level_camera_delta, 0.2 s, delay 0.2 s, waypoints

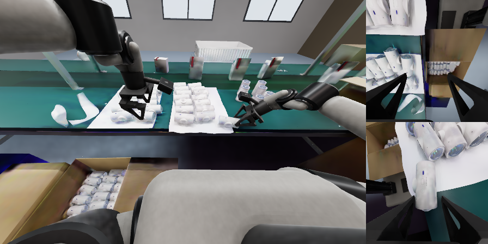R 269 352 350, -58 81 10, 28 8 96, 58. L -137 237 293, -1 100 3, -1 3 -100, 89. Base. Camera 390, 1 72 69, 100 -2 0

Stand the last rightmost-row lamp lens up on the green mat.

R496507499499498500459 L500500500500500499500 B500500500
